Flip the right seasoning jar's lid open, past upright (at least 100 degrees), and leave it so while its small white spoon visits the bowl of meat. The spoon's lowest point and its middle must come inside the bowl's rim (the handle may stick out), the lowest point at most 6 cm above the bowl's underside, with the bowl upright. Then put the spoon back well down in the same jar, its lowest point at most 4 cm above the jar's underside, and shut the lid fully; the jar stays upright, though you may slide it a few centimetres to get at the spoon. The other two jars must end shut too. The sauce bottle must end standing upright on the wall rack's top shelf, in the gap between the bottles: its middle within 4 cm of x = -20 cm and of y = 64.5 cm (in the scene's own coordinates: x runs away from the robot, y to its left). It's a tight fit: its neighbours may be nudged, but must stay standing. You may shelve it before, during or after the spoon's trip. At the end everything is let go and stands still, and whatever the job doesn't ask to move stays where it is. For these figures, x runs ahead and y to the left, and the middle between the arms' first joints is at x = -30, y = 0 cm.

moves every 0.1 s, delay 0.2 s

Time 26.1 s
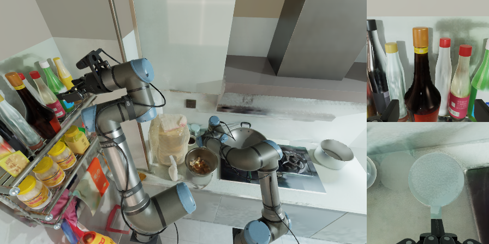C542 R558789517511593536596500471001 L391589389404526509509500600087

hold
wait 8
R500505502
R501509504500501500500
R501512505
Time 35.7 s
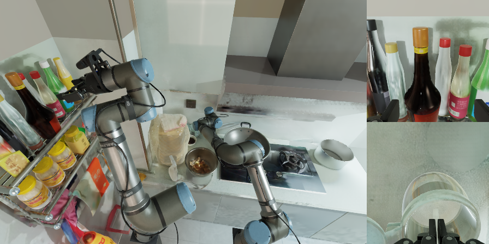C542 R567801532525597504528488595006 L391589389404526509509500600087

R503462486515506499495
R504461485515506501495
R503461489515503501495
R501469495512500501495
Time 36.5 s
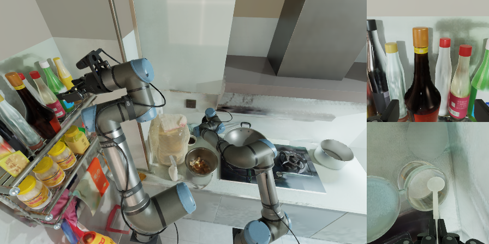C542 R568779527529590533533458585006 L391589389404526509509500600087

hold
R501498500
R501498500
hold
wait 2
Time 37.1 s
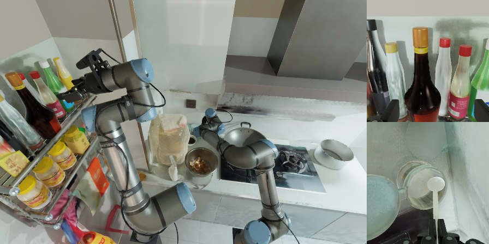C542 R568778527528590534532458585006 L391589389404526509509500600087

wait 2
R499496494
R498493488499500501495
R496485473499499503495
R493480463499498505495
R489481446497498506495
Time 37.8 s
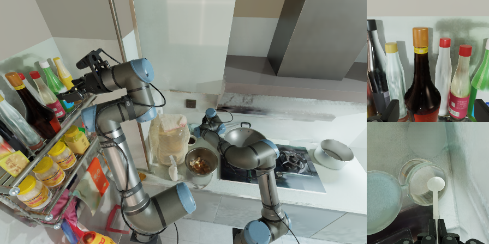C542 R568776523527590533533459585006 L391589389404526509509500600087

R485486439495498507495
R483494431492498507495
R483498431492498507495
R483501430491499507495
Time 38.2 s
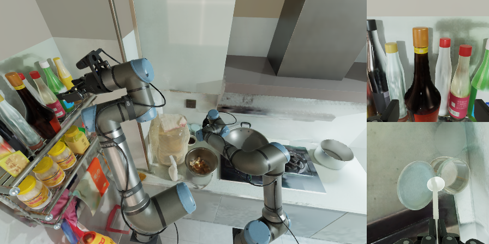C542 R563770503519594530534465588006 L391589389404526509509500600087

R483501430491499507495
R483504431491499507495
R483507433492499507495
R486517445493499505495
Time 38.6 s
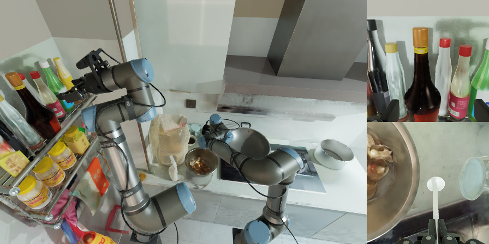C542 R557770481511597521535477591006 L391589389404526509509500600087

R488525456494499504495
R492536471496499502495
R493540476497500502495
R495543482
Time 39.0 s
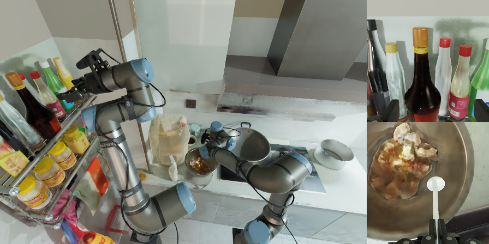C542 R552778461504599512535487593006 L391589389404526509509500600087

R495544483
R496536488
R497527491498500500495
R498514495
